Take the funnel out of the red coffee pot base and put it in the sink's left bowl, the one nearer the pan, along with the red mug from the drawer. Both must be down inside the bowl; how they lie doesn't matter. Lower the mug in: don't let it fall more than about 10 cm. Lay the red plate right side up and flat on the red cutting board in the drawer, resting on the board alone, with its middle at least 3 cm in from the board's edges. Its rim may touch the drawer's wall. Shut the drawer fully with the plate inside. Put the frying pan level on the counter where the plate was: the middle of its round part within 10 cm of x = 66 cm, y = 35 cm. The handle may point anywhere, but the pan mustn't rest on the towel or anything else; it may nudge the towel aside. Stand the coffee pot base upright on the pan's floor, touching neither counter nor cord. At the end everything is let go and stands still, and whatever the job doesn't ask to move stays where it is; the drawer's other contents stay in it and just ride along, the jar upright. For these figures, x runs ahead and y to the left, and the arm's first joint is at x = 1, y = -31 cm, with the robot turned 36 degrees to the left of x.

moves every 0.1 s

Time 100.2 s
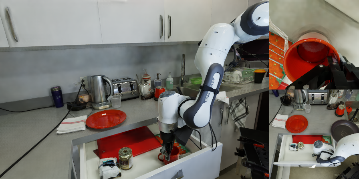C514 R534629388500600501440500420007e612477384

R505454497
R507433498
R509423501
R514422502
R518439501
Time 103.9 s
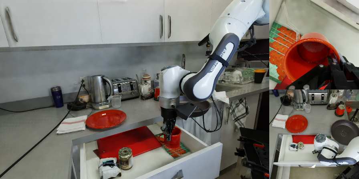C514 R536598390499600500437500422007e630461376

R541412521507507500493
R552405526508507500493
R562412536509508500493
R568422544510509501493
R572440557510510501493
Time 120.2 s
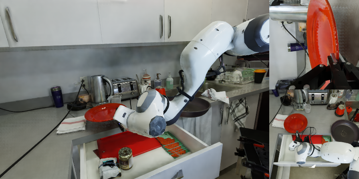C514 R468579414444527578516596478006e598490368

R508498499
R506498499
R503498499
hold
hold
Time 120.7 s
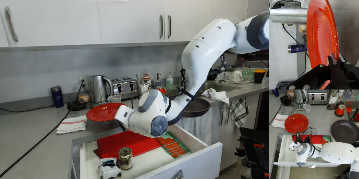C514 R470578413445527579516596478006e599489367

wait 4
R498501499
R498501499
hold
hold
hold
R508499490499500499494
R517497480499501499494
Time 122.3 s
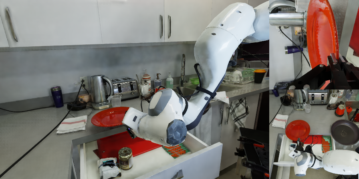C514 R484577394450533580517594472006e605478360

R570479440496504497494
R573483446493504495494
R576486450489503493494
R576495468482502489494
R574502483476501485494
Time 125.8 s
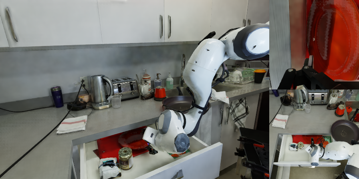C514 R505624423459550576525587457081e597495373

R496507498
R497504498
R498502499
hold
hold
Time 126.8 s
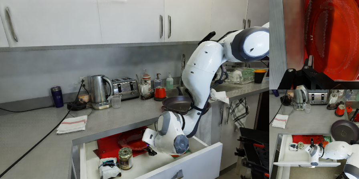C514 R503626423458550576524587456081e597495373

R501499499
R501499499
R507491489
R513484479
R526468465497499498486
R538452456495498496486
R550438450492497494471
R560430447490497492482
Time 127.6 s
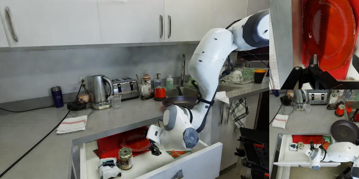C514 R509617410456556570528583451061e603484371

R568433442491496491468
R573438439491496491478
R576451433493495492477
R576460430494495492487
R574467429495495493478
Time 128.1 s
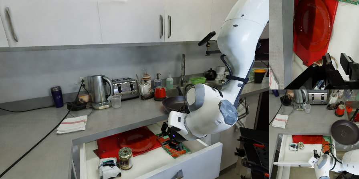C514 R529599385456568558539573444024e624462364

R571470428496495493487
R568483430497494494478
R565495432497493495486
R552527447499492496489
R539553462499492498500
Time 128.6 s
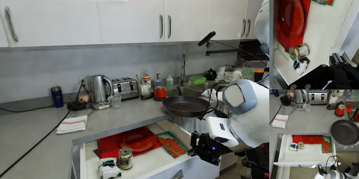C514 R550598358454574549550568446000e636455356

R523574481500494499500
R510588493501495500500
R499584503
R490576509
R486555510
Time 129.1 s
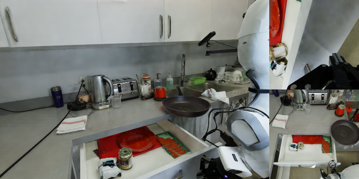C514 R556621356451574545555567450000e618465357

R486537510
R488520507
R490509505501502503500
R492503505502501503500
R494501505502501503500
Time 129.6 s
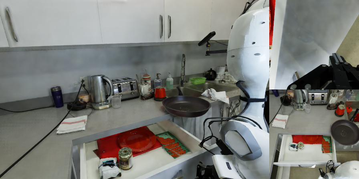C514 R554630357451575545555566449000e611472358

R495501505502502502500
R495501506502502502500
R496501504
R497502502
R499502500
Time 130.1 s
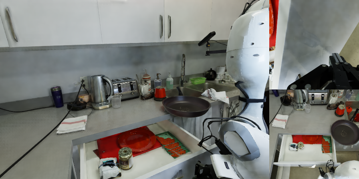C514 R553630358451574546554568449000e610473358

hold
hold
hold
hold
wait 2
R497499509
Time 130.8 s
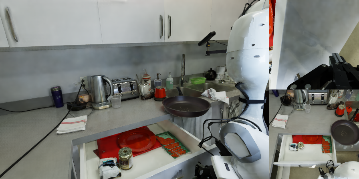C514 R553631358450573547553568450000e609473357

R493499518
R486500534502502501500
R480501545503502503500
R475503555505503504500
R468503570507504506500
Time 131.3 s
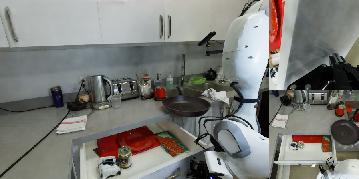C514 R549631366450571549551570450000e609474359

R463504581509506507500
R460504589511507508500
R459504591511508508500
R459504591511507509500
R459505589511507509500
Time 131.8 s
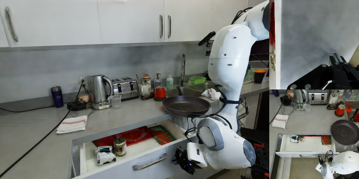C514 R540631387449563559542578454000e605479364

R460505588511507509500
R460505586511507508500
R460506585511506508500
R460506584510506508500
R461506584510506508500
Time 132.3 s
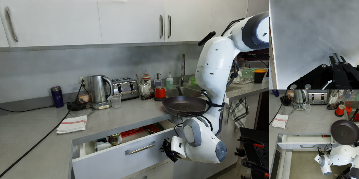C514 R528632413449550570530587461000e600488371

R461506583510506508500
R462506583510505508500
R466506573508504506500
R471506563506502505500
R477505551504501503500
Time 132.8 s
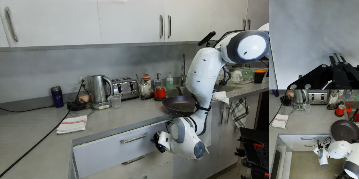C514 R518633434450539577521592467000e596498377

R482505541503500501500
R486505532
R489505526
R491505519
R493505515
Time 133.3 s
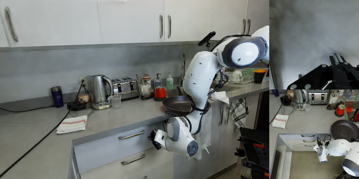C514 R515633442451536579518593469000e596502380

R495505513499498498500
R496504512499498497500
R497504512499498497500
R497504512500498497500
R498504511
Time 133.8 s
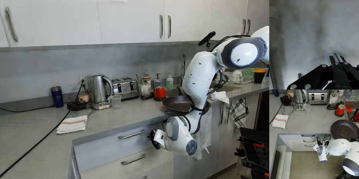C514 R514633442450537579519593469000e596502380

R499504510
R499504508
R500504506
R501504504
R501503504
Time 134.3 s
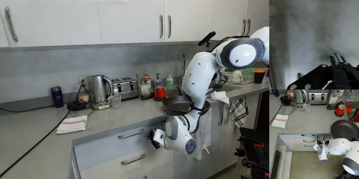C514 R514633444450537578520593469000e596502381

R501503504
R501503504
R501502504
R501502504
R502502504
R502502504
R501502504
R501502504
R509498493496502500500
R516495482493504500500
R529487463487508501500
R541479443482512501500
R554466428477516503514
R564454422474519504507
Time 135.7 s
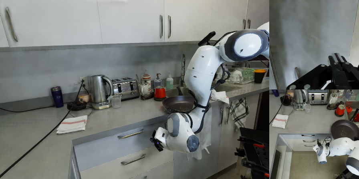C514 R520631433457549576515587453008e600494381

R569444435472524506500
R571437450472527506495
R569433468473530507512
R567433479473531508512
R565434483474531507509
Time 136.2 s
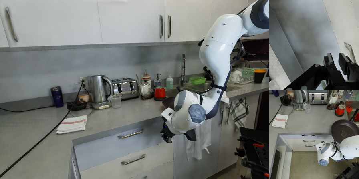C514 R535612421476571567485565426019e617471378

R564436483475531507500
R563438482475531506511
R562440480476530506511
R562441479476530506508
R561442478476530507500
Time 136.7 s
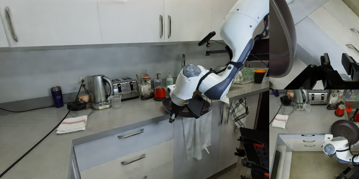C514 R549589421491588547448536423030e639456373

R567445482475529507508
R572448486475529508508
R583456498477528508506
R592463507478527507500
R598475514479523507500
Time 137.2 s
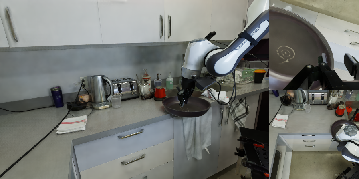C514 R569570428492597524420508441038e661448361

R598483516480520507500
R594491517482517507500
R589496516482516507500
R584498515483515508500
R580499515482514508500
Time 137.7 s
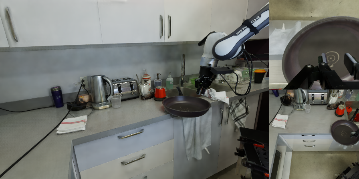C514 R603563447486598510408491462038e677448356

R572504519482512511500
R564508525482511514500
R544519534482508519500
R528530542483505522500
R508537540485502521500
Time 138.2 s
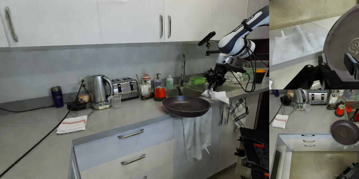C514 R628565464464593499409465478038e678449363

R494541536488499518500
R484535523490497511500
R480527512492496507500
R479517500493497504500
R480509492494498504500
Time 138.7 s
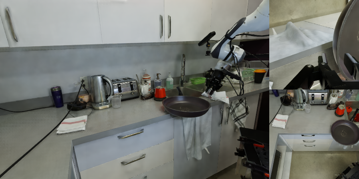C514 R629574477455589494413455480038e663451380

R482503486495499505500
R483501483495499505500
R484500481495499505500
R483501481495499505500
R486501483496499504500
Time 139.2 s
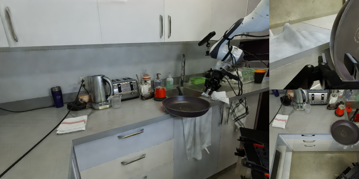C514 R627574476454588492414453480038e662452381

R491502487497500503500
R496502491
R500501495
R501500497
hold
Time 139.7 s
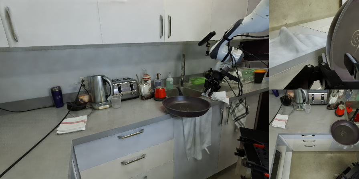C514 R625575473452587489415450481038e661452381

R500498500
R499497500
R500498500
hold
hold
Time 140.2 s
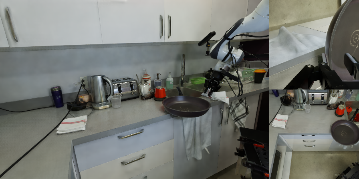C514 R625575473451586489416450481038e662452381

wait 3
R496510500
R491518499
R486528498
R484537499
R484541500501499497500
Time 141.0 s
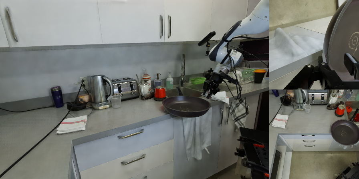C514 R621579470449585489417447482038e660452382

R485542502501499496500
R489535504501499496500
R493527505501500497500
R496517507
R498510508
